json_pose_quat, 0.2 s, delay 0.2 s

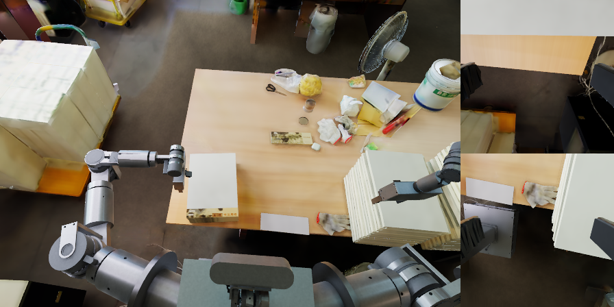R 330 -546 462, 9 11 -99, 14 -99 -9, 96. L 464 322 214, -1 9 -100, -99 -11 0, 96. Camera -85 42 1425, 52 3 -85, 7 -100 1
{"right": {"position": [0.330, -0.546, 0.462], "rotation": [0.051, -0.995, -0.069, -0.050], "gripper": 0.096}, "left": {"position": [0.464, 0.322, 0.214], "rotation": [0.030, -0.743, 0.668, 0.035], "gripper": 0.096}}

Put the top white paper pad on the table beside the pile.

{"right": {"position": [0.393, -0.443, 0.464], "rotation": [0.080, -0.955, -0.257, -0.128], "gripper": 0.095}, "left": {"position": [0.403, 0.331, 0.159], "rotation": [0.068, -0.738, 0.666, 0.077]}}
